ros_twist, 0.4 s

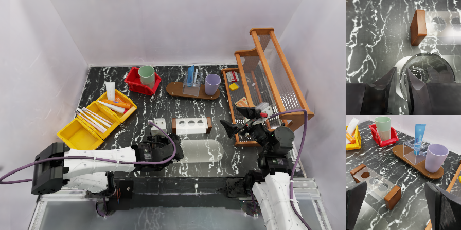R 244 -212 227, 79 61 5, 61 -79 0, 90. L 184 66 118, 86 -6 -51, -1 -99 11, 10. Camera -123 11 849, 51 2 -86, 0 -100 -2

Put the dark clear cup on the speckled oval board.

right_twist: {linear: {x: 0.000, y: 0.000, z: 0.000}, angular: {x: 0.00, y: 0.00, z: 0.00}}
right_gripper: {position: 0.090}
left_twist: {linear: {x: 0.000, y: 0.001, z: 0.000}, angular: {x: -0.01, y: 0.00, z: 0.01}}
left_gripper: {position: 0.000}
